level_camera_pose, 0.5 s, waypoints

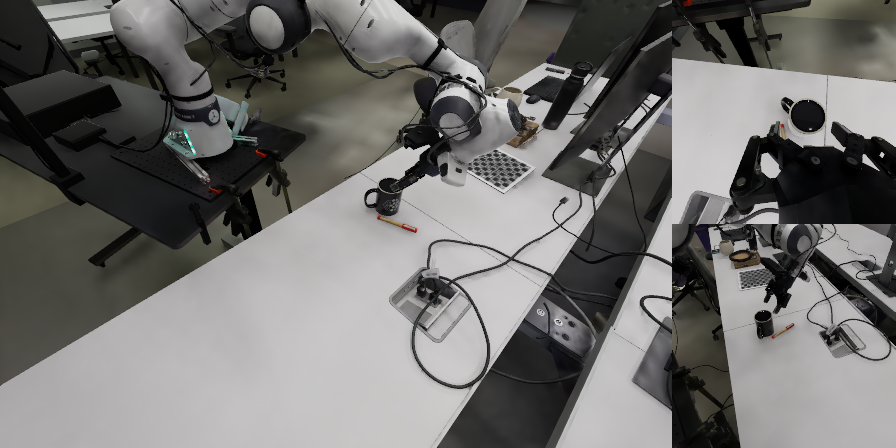R 187 545 680, -51 78 36, 61 3 79, 87. Camera 681, 0 73 68, 100 0 0
R547636420449578536561503579087

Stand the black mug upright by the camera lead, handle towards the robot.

R548636423451577540564500577087
